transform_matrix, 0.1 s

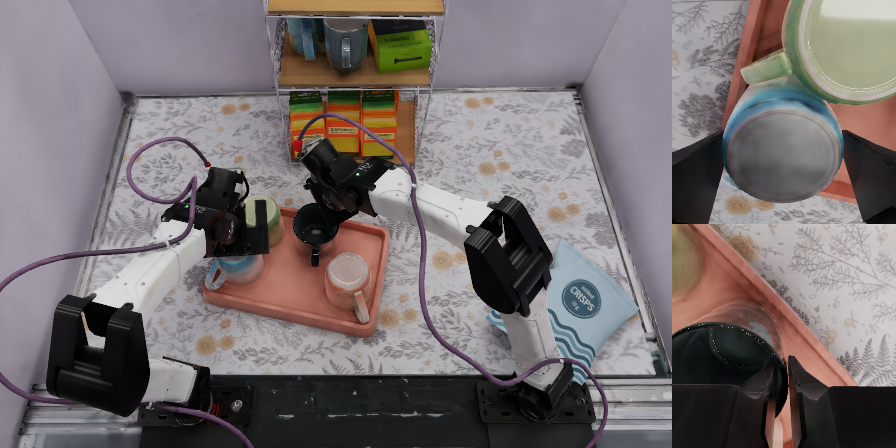R 350 54 93, 46 29 -84, 53 -85 0, 7. L 280 241 88, 47 2 -88, 6 -100 1, 90. Camera -185 26 975, 50 2 -86, 0 -100 -3
right matrix: 0.709 0.533 0.462 0.350 0.447 -0.846 0.289 0.054 0.545 0.002 -0.838 0.093; gripper: 0.007
left matrix: 0.881 0.061 0.469 0.280 0.057 -0.998 0.022 0.241 0.470 0.007 -0.883 0.088; gripper: 0.090

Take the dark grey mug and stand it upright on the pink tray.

right matrix: 0.713 0.532 0.456 0.349 0.451 -0.847 0.282 0.053 0.536 0.004 -0.844 0.090; gripper: 0.036
left matrix: 0.881 0.061 0.469 0.280 0.057 -0.998 0.024 0.241 0.470 0.006 -0.883 0.088; gripper: 0.051
